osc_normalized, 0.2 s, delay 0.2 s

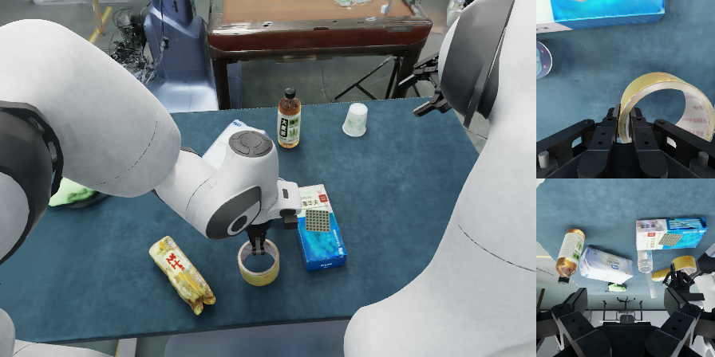R 523 -387 291, -1 77 -64, -100 -1 0, 85. L 309 -27 78, 0 1 -100, -100 -1 0, 8. Camera -77 -28 799, 62 -4 -78, -8 -100 -1

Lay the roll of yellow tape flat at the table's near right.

[0.000, 0.000, 0.000, 0.000, 0.000, 0.000, -1.00, 0.001, -0.001, 0.035, 0.000, 0.000, 0.000, 1.00]
